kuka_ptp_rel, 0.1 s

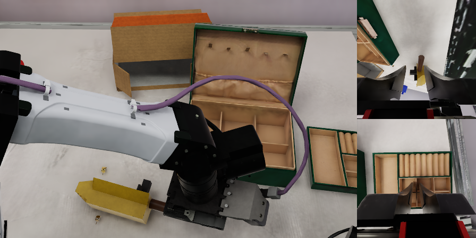R joints -30 63 14 7 -16 -16, 247 -400 25, 76 -11 -64, -12 -99 2, 18. L joints -78 105 76 -51 -12 31, 132 -18 69, 24 -12 -96, -93 26 -26, 51. Camera -246 -5 699, 67 0 -74, 1 -100 1

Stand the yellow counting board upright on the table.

R: GRIP(19.6)
L: PTP_REL {A1 0.01, A2 -1.51, A3 -2.29, A4 0.72, A5 0.04, A6 0.38}
L: GRIP(50.5)
